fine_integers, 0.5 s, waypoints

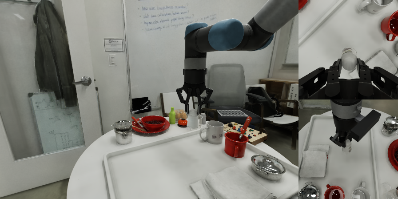R 616 30 229, -1 0 -100, -71 -70 1, 31. Camera 223 434 414, 85 -46 -25, -48 -88 -3
61551,2960,22920,28940,-12093,-188,3090

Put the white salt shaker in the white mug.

61786,2343,24030,28904,-12228,-98,0
